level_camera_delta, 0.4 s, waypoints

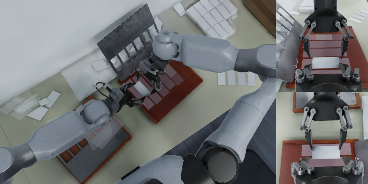R 29 1145 357, -26 94 -23, -66 1 75, 89. L 9 1143 340, 56 67 49, 67 0 -75, 74. Camera 1222, 0 96 28, 100 0 0

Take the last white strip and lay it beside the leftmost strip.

R497502497500500500498 L500500500500500500489
